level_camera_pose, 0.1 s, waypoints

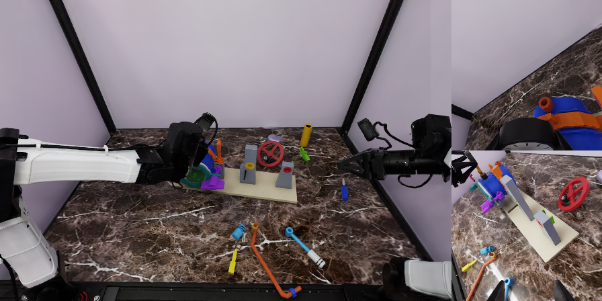R 311 417 429, -75 47 46, 65 39 66, 42. L -110 412 549, 4 28 96, 81 56 -19, 45. Camera 634, -1 65 76, 100 2 0
R578604357425547546565539566042 L472603387504528596581556481045

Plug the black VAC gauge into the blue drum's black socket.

R578604357425548546565539566042 L473602386504525597583553483000
